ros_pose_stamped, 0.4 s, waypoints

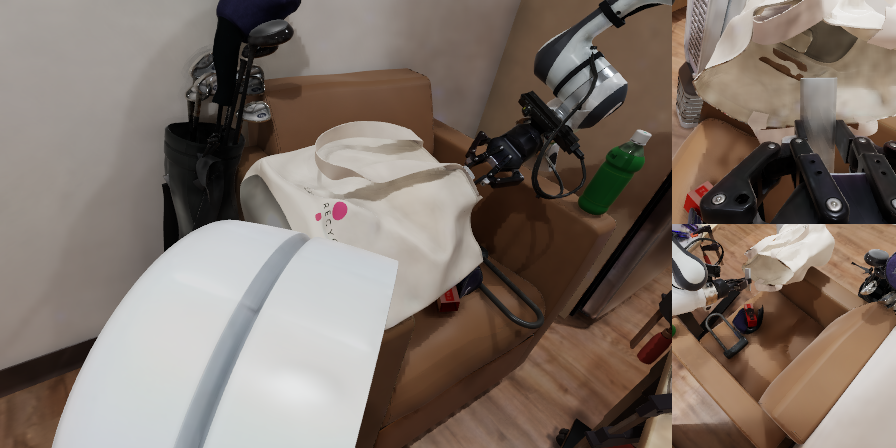R 546 -17 112, 24 89 -39, 91 -6 42, 31. Camera 279 680 482, 53 -60 -60, -70 -71 9
pose: {position: {x: 0.5465, y: -0.0166, z: 0.1119}, orientation: {x: -0.525, y: -0.649, z: -0.504, w: 0.222}}
gripper: {position: 0.0310}

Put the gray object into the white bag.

pose: {position: {x: 0.5595, y: 0.0818, z: 0.0787}, orientation: {x: -0.536, y: -0.630, z: -0.527, w: 0.195}}
gripper: {position: 0.0004}
